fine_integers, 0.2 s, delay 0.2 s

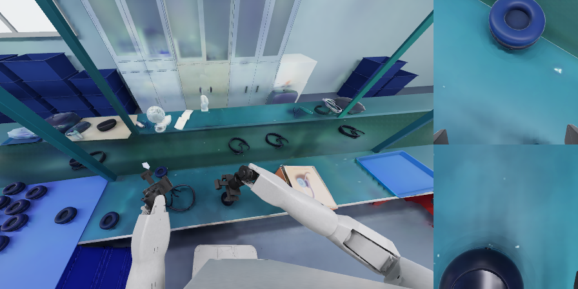R 401 24 98, -7 47 -88, 98 19 2, 89. L 413 368 152, 57 37 -74, 62 -78 9, 71. Base. Camera 160 62 775, 65 1 -76, 0 -100 -1
40112,2433,9784,-17346,-21146,-4628,8940,41251,36810,15247,-26128,-9607,-10602,7140,0,0,0

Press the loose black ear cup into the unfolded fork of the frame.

39161,-1823,7539,-18228,-20688,-4528,8940,34449,32633,12191,-26150,-9579,-10589,7178,0,0,-15
